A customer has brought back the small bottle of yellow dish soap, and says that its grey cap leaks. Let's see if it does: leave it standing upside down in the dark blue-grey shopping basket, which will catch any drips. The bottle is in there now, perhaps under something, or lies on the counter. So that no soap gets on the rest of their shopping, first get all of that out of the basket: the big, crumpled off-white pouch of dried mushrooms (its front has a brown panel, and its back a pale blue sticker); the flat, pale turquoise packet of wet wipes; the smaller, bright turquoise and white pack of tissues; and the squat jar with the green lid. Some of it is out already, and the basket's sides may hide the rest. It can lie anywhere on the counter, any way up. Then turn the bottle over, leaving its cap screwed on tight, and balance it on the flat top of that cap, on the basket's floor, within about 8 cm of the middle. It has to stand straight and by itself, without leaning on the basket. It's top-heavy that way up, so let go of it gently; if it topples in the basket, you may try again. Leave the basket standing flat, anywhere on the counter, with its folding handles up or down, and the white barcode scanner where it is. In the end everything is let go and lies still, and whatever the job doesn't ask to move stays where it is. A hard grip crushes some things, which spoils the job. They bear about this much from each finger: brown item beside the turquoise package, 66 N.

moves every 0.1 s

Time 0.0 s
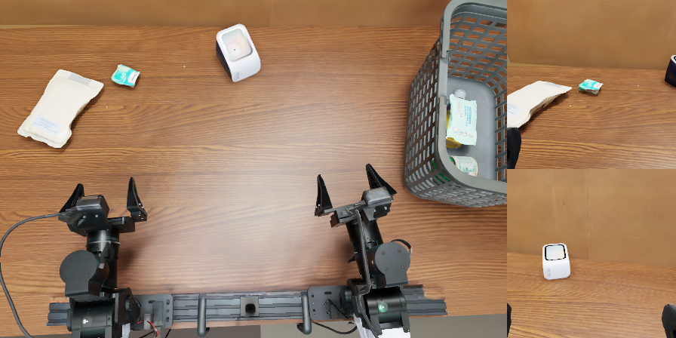C573 R553674302475498597597501525098 L437681299491508599599496510098

R504494503496502500500
R509487505492504499500
R515474509486507499500
R520454512486508499500
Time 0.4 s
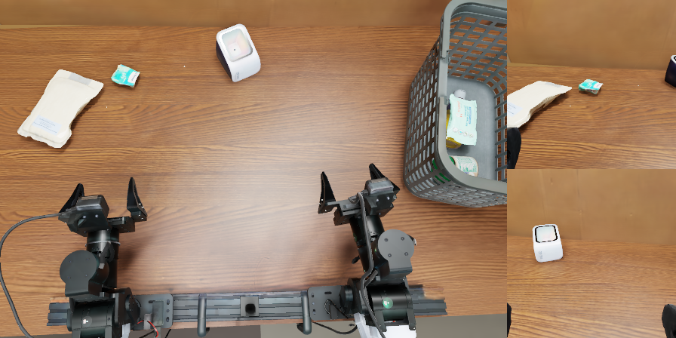C573 R556676304479512597598503521098 L437681299491508599599496510098

R523447516486509499500
R524448518486508499500
R525451519486507499500
R527451520486506498500
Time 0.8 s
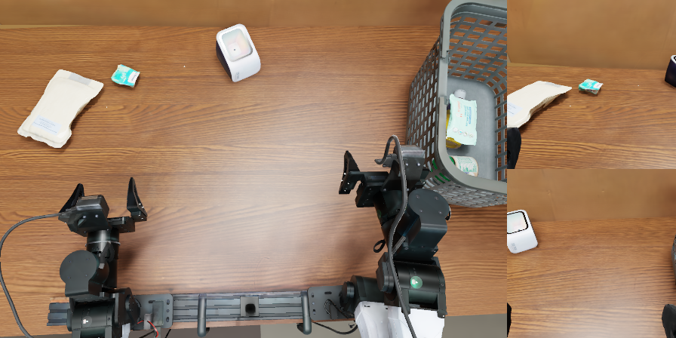C573 R567664309493539592600507504098 L437681299491508599599496510098

R529455520487504498500
R531458520489503498500
R526464517492501497500
R526468517494500497500
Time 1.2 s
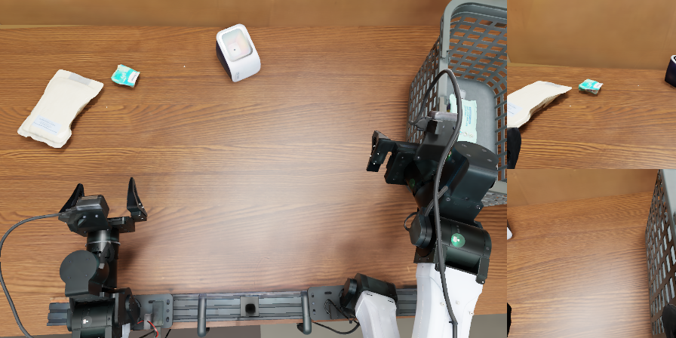C573 R578657315500557582600508494098 L437681299491508599599496510098

R530471517494500498500
R535472518493500498500
R537474519494499498500
R539478519494499498500
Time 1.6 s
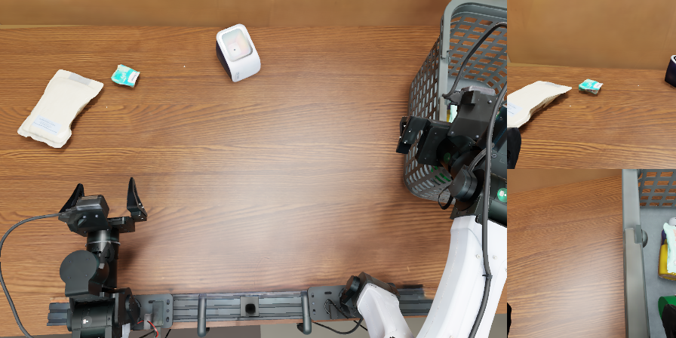C573 R591653319503569573599509488098 L437681299491508599599496510098

R536480517495498498500
R524482514499497497500
R520484512500496497500
R517486510500497498500
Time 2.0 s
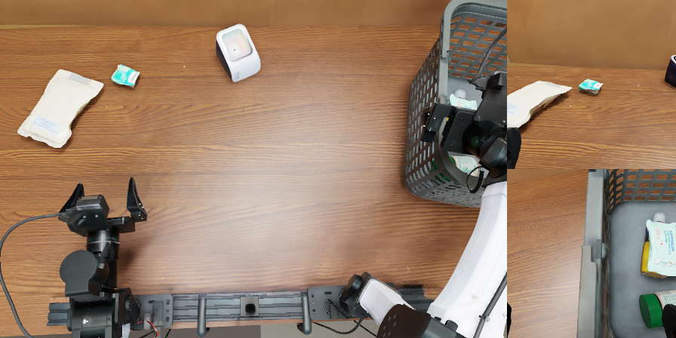C573 R600652322504574567599508486098 L437681299491508599599496510098

R519487511500498498500
R516489510500498499500
R514488509500497499500
R512488508501497498500
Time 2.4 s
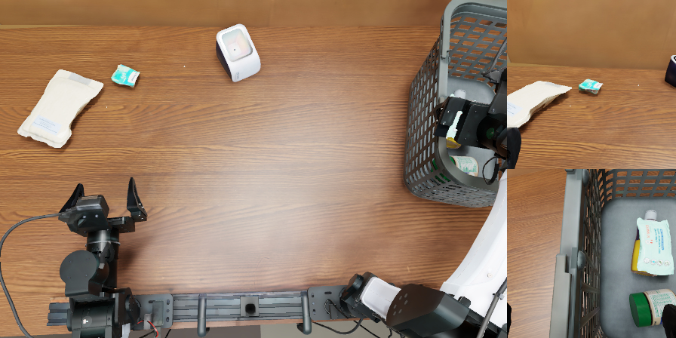C573 R605652324504577564598508485098 L437681299491508599599496510098

R510488508502497498500
R509489508502498498500
R509489508501498499500
R509490507
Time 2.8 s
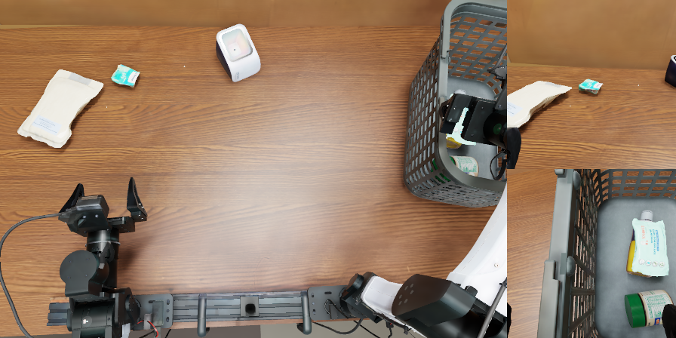C573 R608652325504578563598508484098 L437681299491508599599496510098

R508490507502498499500
R505489506503498498500
R502489505503497498500
R501489505503497498500
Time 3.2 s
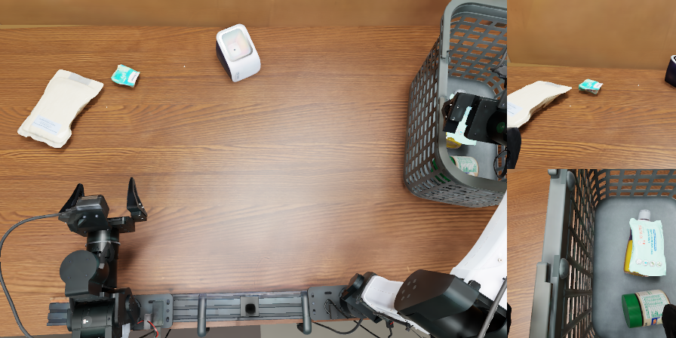C573 R609653325504578562598508484098 L437681299491508599599496510098

R501489505503498499500
R502489505503498499500
R501491504503498499500
R501496502
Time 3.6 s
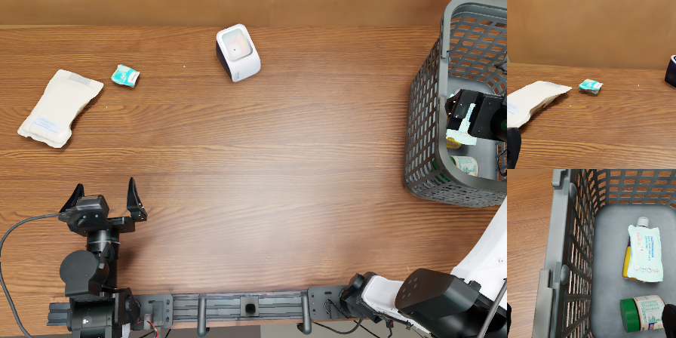C573 R609650326504577564599507486098 L437681299491508599599496510098

hold
hold
hold
hold
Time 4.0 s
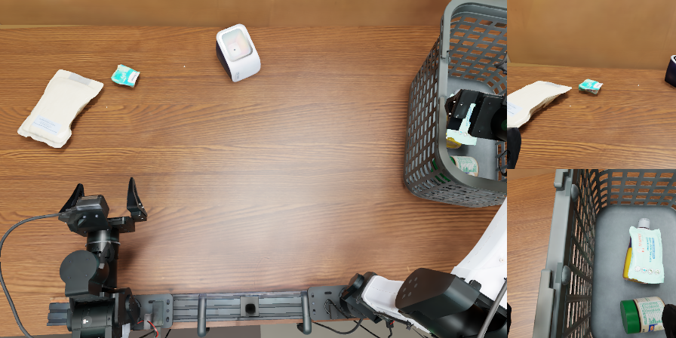C573 R609650326503577564599507487098 L437681299491508599599496510098

hold
R511503503498501500500
R522507506496501501500
R531516509492501501500
R534523510490501501500
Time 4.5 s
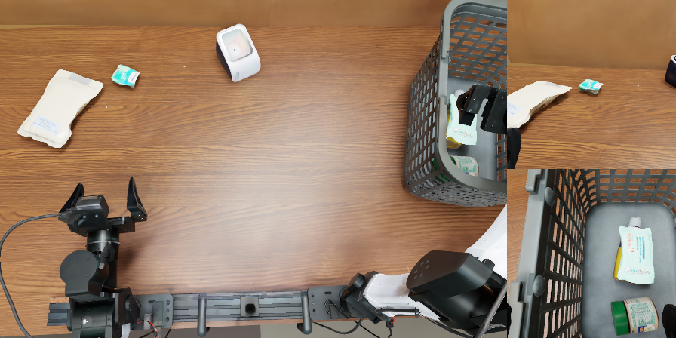C573 R616651328503579562599508485098 L437681299491508599599496510098

R529521510491500500500
R525525509491501499500
R522530509491501498500
R519532508491502498500
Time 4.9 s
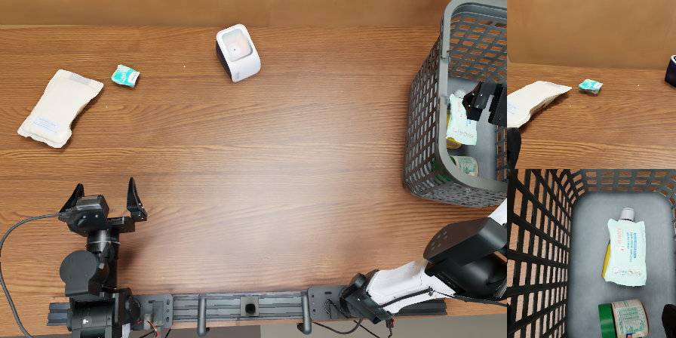C573 R625661333501585553598509484098 L437681299491508599599496510098

R521534510489502498500
R523533513489502497500
R522531512489501497500
R520534509487501499500
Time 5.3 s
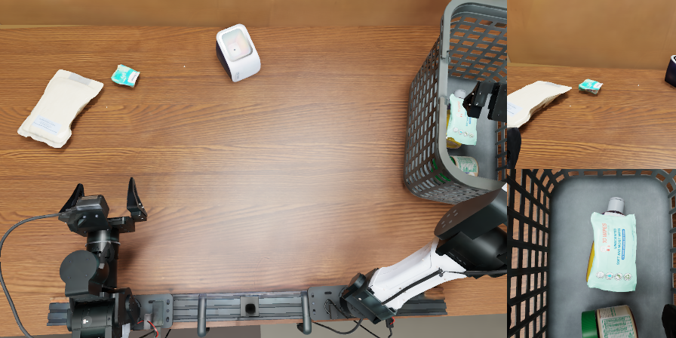C573 R632672337502589545598507482098 L437681299491508599599496510098

R519533510488501499500
R519531510489501498500
R511523506491501498500
R508520504492500498500
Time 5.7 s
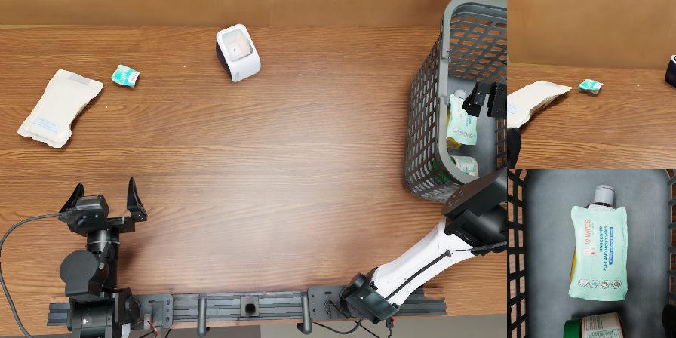C573 R638681341502593536598506480098 L437681299491508599599496510098

R506516504493500498500
R505517505494500498500
R504519504493500498500
R502517504494500498500
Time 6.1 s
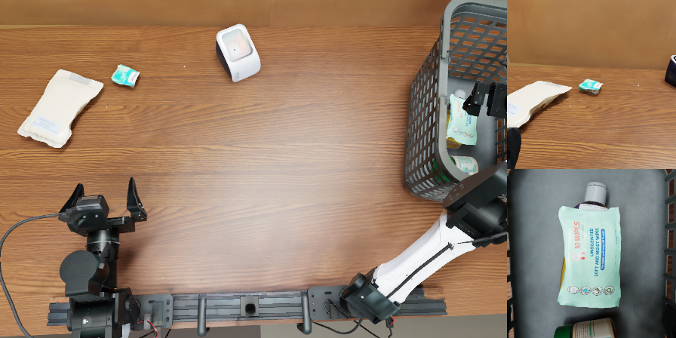C573 R641685342503594533598505479098 L437681299491508599599496510098

R501514503494500499500
R501512503495500499500
R501512503495500499500
R501513502495500499500
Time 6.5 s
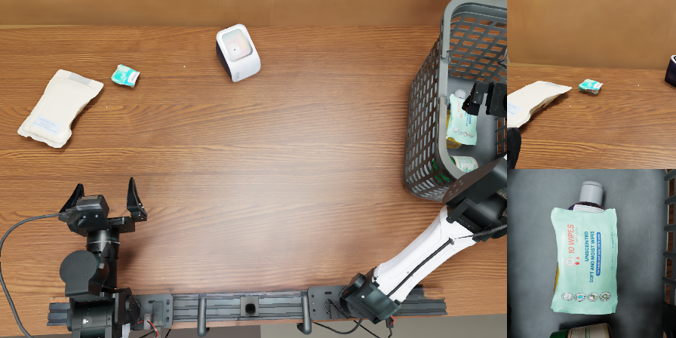C573 R642687343503595531598504479098 L437681299491509599599496510098

R499512501495500499500
R498510501496500499500
R497507500496500499500
R497506500496499499500
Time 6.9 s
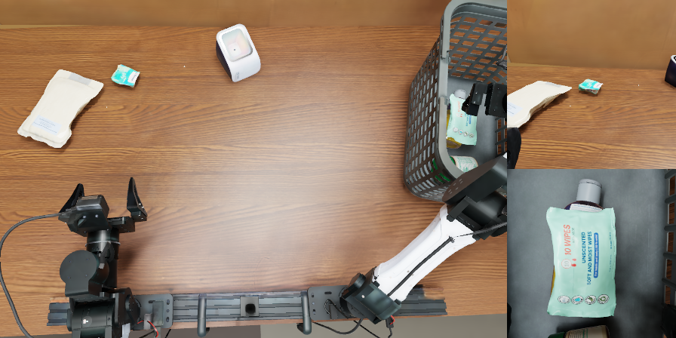C573 R643689343503596529598504479098 L437681299491509599599496510098

R497506500496499499500
R496507500497499499500
R497506500
R498504499
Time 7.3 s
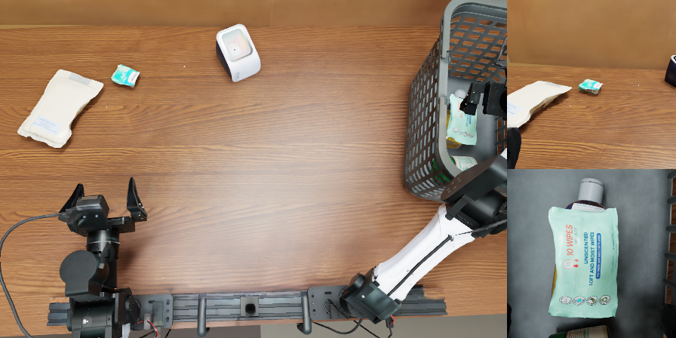C573 R642689344504596528598502480098 L437681299491509599599496510098

R499504498
R499504498
R499504498
R499502499
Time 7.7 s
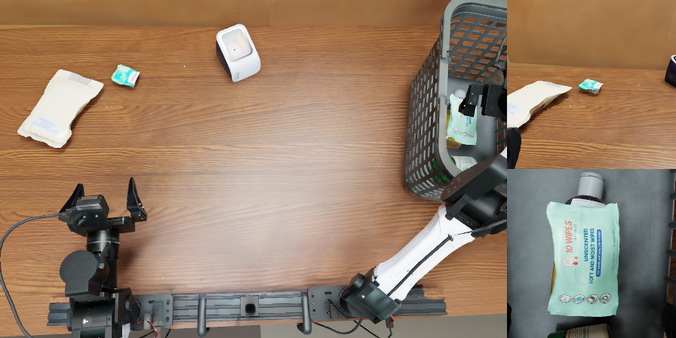C573 R642690343503596526598502479098 L437681299491509599599496510098

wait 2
R500498501
R500498501
R500498501
R500498501
hold
R500498501
R500498501
R500498501
R500498501
R500498500
R500498500
hold
R500508503499500501500
R500519505
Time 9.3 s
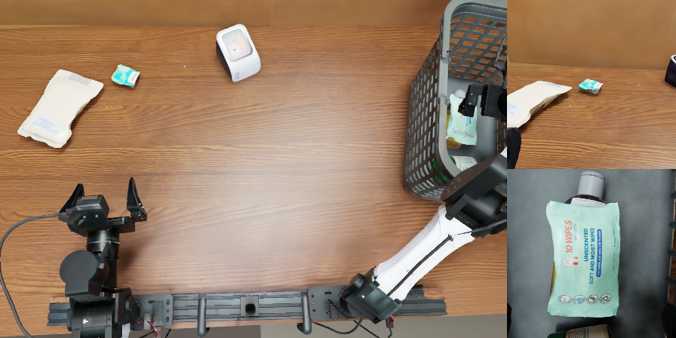C573 R642691344504596527598502479098 L437681299491509599599496510098

R501531508498500501500
R499542506496501503500
R497544502494501505500
R497542500494502504500
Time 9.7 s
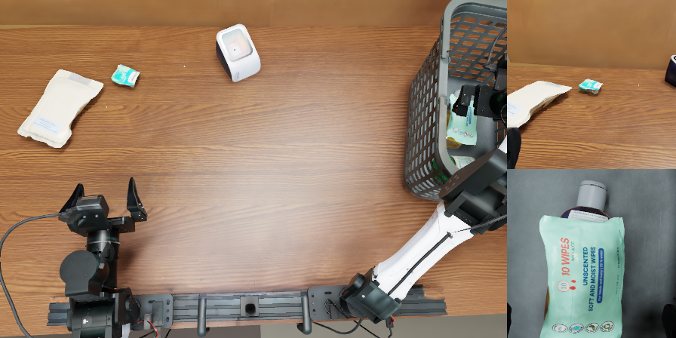C573 R643698347504596527598502481098 L437681299491509599599496510098

R498536500495502503500
R498531499496502503500
R498528499496502503500
R498527497496502503500
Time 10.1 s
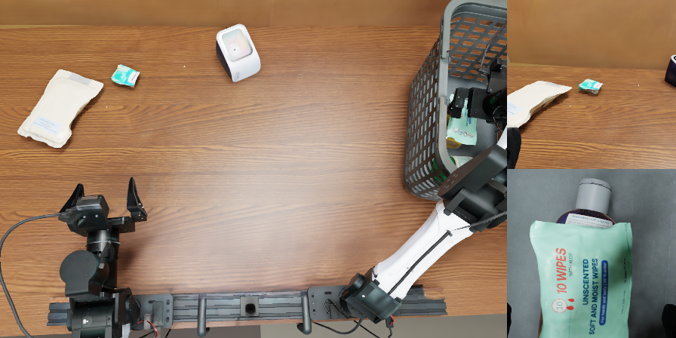C573 R643703349503596527598502481098 L437681299491509599599496510098

R498525497496502503500
R498524497496502503500
R498524497496502503500
R498524497496502502500
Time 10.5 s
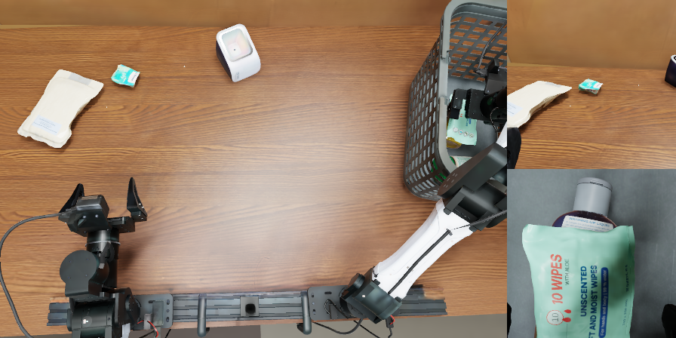C573 R643705349503596527598502481098 L437681299491509599599496510098

R497523496496502503500
R497522495496502503500
R497519495496502503492
R497518495496502503492
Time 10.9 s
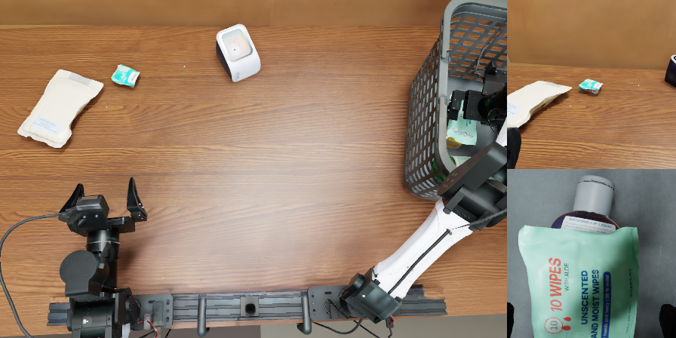C573 R643707349503596527598502481095 L437681299491509599599496510098

R498517495496502502484
R498517495496502502484
R497517495496502502484
R498515496496501502484
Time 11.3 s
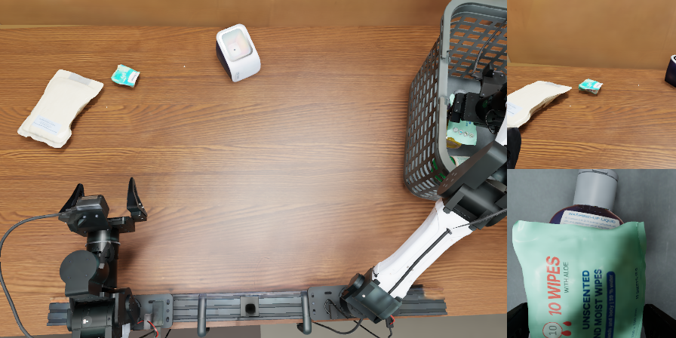C573 R642709349502597525598503480071 L437681299491509599599496510098

R499509497498501501484
R500505498499501501484
R500505498499500501484
R500505498499500501492
